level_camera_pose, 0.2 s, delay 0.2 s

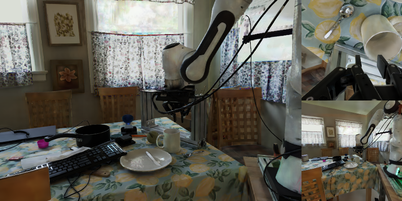R 124 251 936, 12 95 29, -93 1 37, 32. Camera 416, -1 17 99, 100 3 0
R531563484512595529407501537032

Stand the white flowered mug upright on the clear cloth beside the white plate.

hold
